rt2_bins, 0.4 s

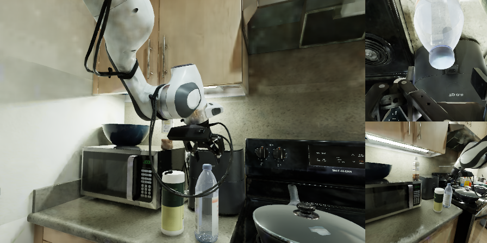R 653 -58 266, 52 -5 -85, 9 100 0, 75. Camera -35 -296 364, 89 44 6, 44 -90 2

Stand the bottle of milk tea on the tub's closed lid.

0 152 168 181 130 97 144 1
